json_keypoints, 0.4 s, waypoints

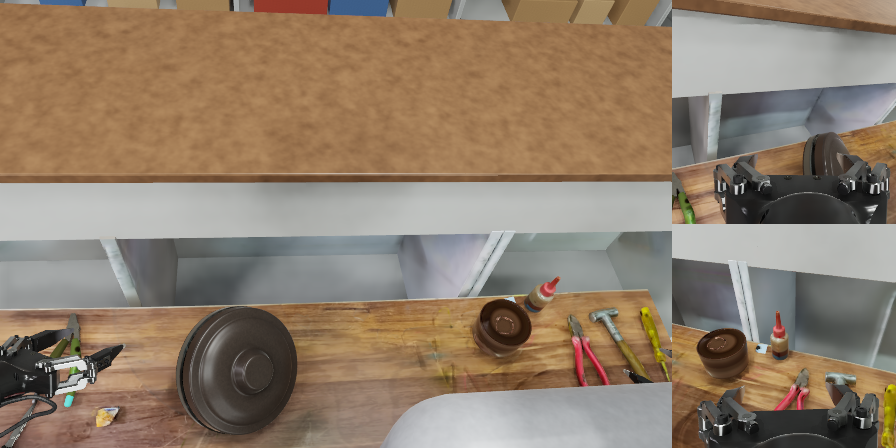R 296 -430 150, 75 34 -57, 40 -92 -2, 88. L 314 429 278, 63 -50 -59, -41 -86 30, 88. Camera -9 203 996, 57 -12 -81, -8 -99 10
{"right": {"points": [206.5, -470.0, 217.9, 275.2, -380.0, 150.8, 317.8, -479.0, 148.4]}, "left": {"points": [238.9, 489.2, 349.0, 292.1, 382.2, 294.0, 336.7, 475.0, 262.2]}}

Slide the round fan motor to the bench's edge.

{"left": {"points": [298.9, 484.9, 273.4, 323.1, 357.1, 253.9, 364.6, 422.0, 178.4]}}
